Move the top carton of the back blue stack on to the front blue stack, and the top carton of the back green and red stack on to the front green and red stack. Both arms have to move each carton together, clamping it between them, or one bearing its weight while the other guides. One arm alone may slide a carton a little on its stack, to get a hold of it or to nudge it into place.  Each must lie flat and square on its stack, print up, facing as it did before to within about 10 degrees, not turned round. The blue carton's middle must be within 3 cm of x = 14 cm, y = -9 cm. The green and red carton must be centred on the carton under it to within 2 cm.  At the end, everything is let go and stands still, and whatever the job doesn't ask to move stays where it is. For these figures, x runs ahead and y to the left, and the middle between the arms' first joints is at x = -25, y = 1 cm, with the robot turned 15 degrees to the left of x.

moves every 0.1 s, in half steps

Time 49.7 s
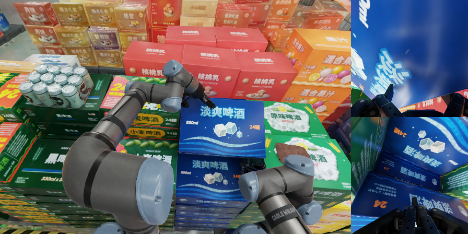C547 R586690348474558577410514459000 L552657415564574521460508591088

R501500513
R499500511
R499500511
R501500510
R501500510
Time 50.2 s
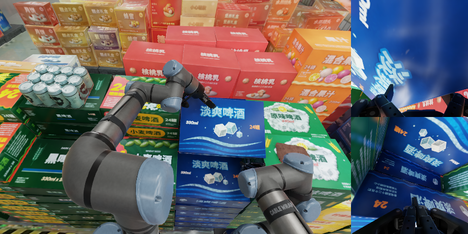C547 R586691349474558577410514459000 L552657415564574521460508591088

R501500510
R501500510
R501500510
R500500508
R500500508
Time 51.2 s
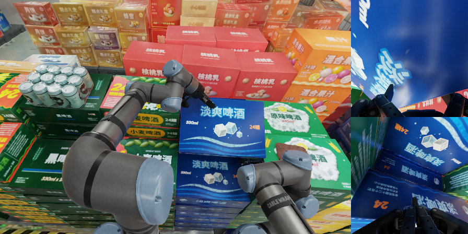C547 R586691352474558577410514459000 L552657415564574521460508591088

hold
hold
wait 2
R501498504
R501496507
R501494510
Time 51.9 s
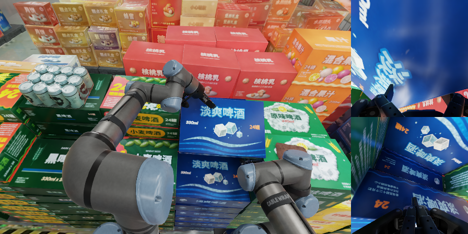C547 R586691352474558577410514459000 L552657415564574521460508591088

R499494511
R500496508
R500496508
R500496508
R501496507
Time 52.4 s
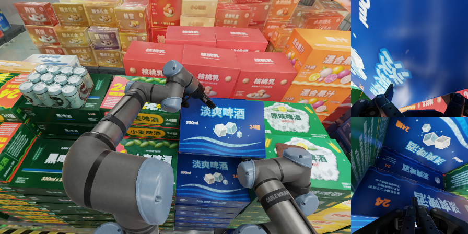C547 R586690354474558577410514459000 L552657415564574521460508591088

R501496507
R500498506
R500498506
R500498506
R500496506
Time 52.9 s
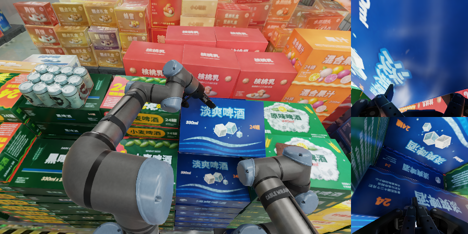C547 R586690355474558577410514459000 L552657415564574521460508591088

R500496508
R501494510
R501494510
R501492510
R500500500500500500500
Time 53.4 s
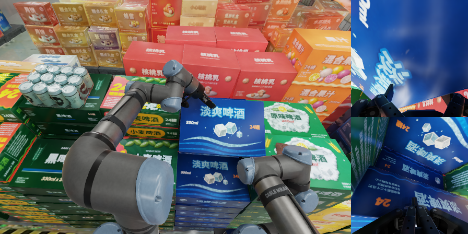C547 R586690355474559577410513459000 L552657415564574521460508591088

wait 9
R501498501
R500498503
R500498503
R501496504
R501496504
R501496504
R501496504
R501496504
R501496504
R501496504
R501496504
R501496504
R501496504
R500496506
R500496506
R501494507
R501494507
R500494508
R501492510
R501492510
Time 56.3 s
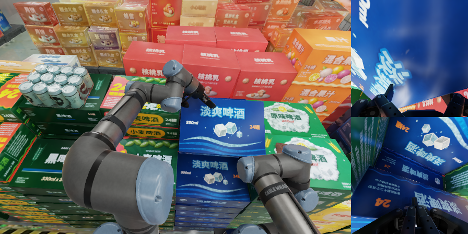C547 R586690355473560576410513458000 L552657415564574521460508591088

R500500500500500500500
hold
R499500490
R498500480
R500500479
R500502479
R499504484
R499502490
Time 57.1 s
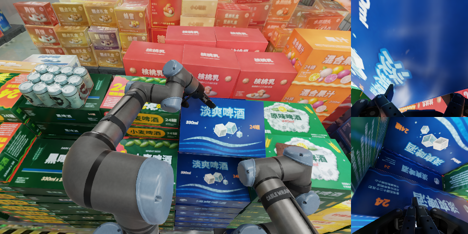C547 R586690353473559576410513458000 L552657415564574521460508591088

R500502494
R500502494
R500502497
hold
hold
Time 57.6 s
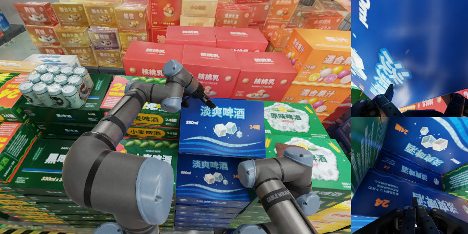C547 R586690352473560576410513458000 L552657415564574521460508591088

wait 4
R500498503
R500498503
R501498504
R500496506
R501496504
hold
hold
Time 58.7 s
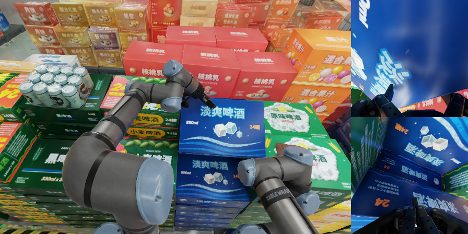C547 R586690353473560576410513458000 L552657415564574521460508591088

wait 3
R500502503
R498504504
R498504504
R500504506
R500504506
R500504506
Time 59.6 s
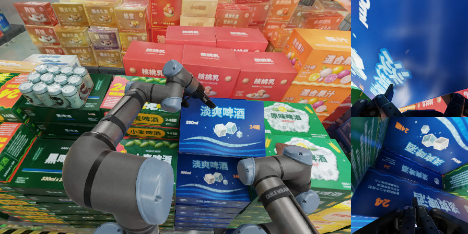C547 R586690354473559576410513458000 L552657415564574521460508591088

R500504506
R500504506
R500504506
R501502504
hold
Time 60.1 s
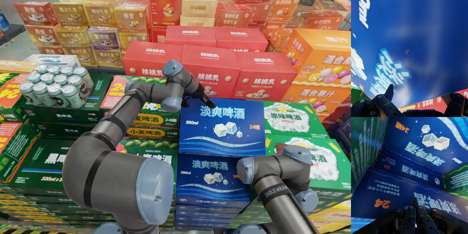C547 R586690354473559576410513458000 L552657415564574521460508591088

R500500503497500500500
R500498500
R500498500
R500498500
R500498500
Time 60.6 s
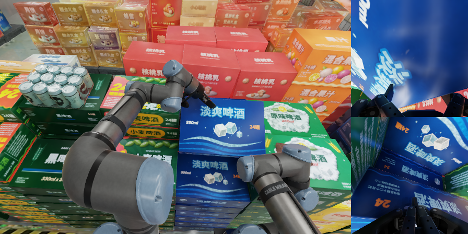C547 R586690355473560575410512458000 L552657415564574521460508591088

R500496500497500500500
hold
hold
R500496500497500500500
hold
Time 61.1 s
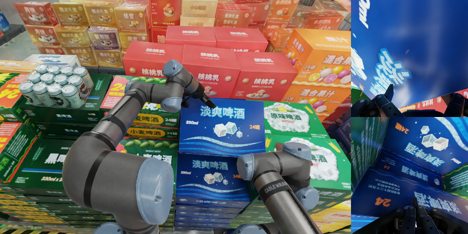C547 R586690355474561574410512458000 L552657415564574521460508591088

R500496500
R499496501497500500500
hold
hold
hold
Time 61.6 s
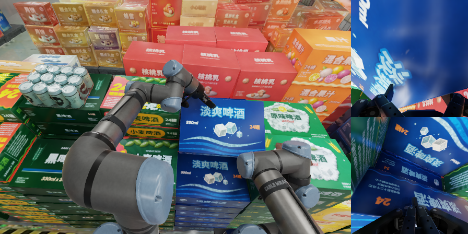C547 R586689354474563573410511458000 L552657415564574521460508591088

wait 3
L500500500
L499498499
L499496499
L499494496
L499492496
L499488493
L499474487
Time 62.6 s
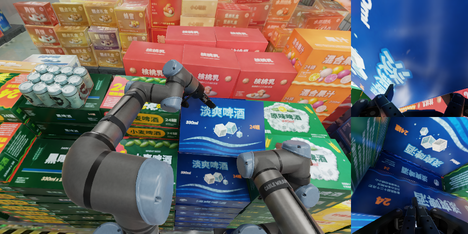C547 R586689354474563573410511458000 L552657415564574521460509591087

L499462484
L498450480
L500444479
L492440461511510509493
L486440445520518517493
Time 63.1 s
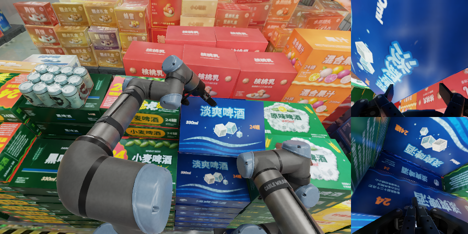C547 R586689354474563573410511458000 L552650412563575521461507592087

L478440431533526524486
L473440422540532529486
L472450428535530527482
L475460436530526524486
L477468445526522523489
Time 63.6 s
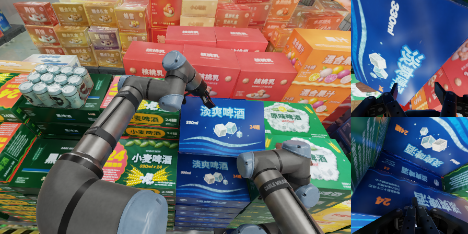C547 R586689354474563573410511458000 L548642402557578526475487596072

L480472451523520520493
L484478461519516515500
L484480461516516515493
L484480461516516515493
L482480459516516515493
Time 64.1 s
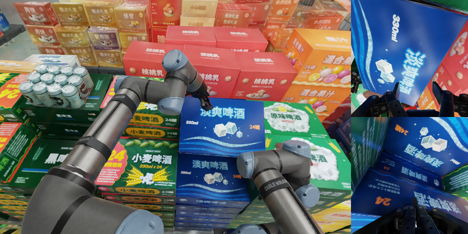C547 R586689354474563573410511458000 L545638396552580529485475596065

L481480458518516516490
L483482464515514513495
L482484462516516515492
L482484462516516515492
L482484459516516515493
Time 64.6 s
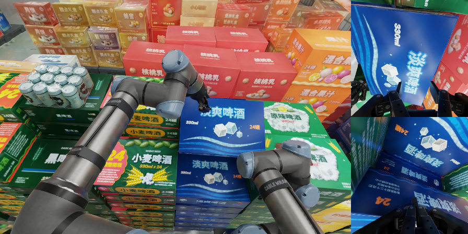C547 R586689354474563573410511458000 L543636390548582532495466594057

L481482458518516516494
L482484462513514515495
L482486462515516516492
L481486461515516516492
L479486459515516516492
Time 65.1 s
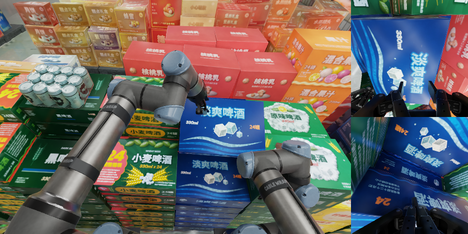C547 R586689354474563573410511458000 L540634385544583534506459591050

L478486458516516518490
L481488461513514515500
L481490461515516516492
L481490461515516516492
L478490458516516518493
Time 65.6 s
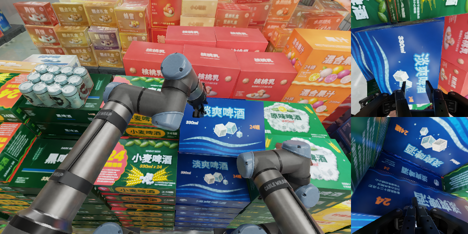C547 R586689354474563573410511458000 L537632379540583537516453587040

L477490456516516518494
L479492462513514515500
L479494462512514516491
L478494461513516518491
L477494459515516519491
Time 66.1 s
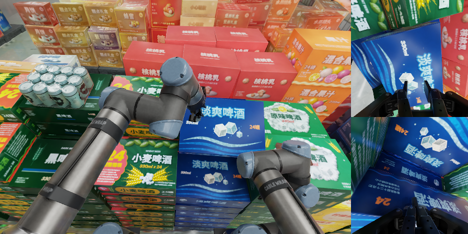C547 R586689354474563573410511458000 L534631373536584541527449581034

L475494458515518519490
L479496462513514518495
L478498461513514518491
L478500461513514518491
L477500459512516519491
